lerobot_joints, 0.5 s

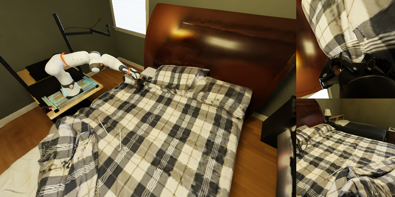R joints 47 79 17 -57 145 169 100, 436 715 44, 29 79 -54, -19 -50 -84, 85. Camera 1244 -251 1053, -44 54 -72, 78 63 0
{"j1.pos": 47.5, "j2.pos": 79.4, "j3.pos": 17.2, "j4.pos": -56.7, "j5.pos": 144.9, "j6.pos": 169.0, "j7.pos": 99.6, "grip.pos": 100}

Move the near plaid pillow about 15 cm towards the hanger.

{"j1.pos": 47.6, "j2.pos": 81.1, "j3.pos": 18.2, "j4.pos": -53.8, "j5.pos": 141.4, "j6.pos": 170.0, "j7.pos": 102.0, "grip.pos": 100}
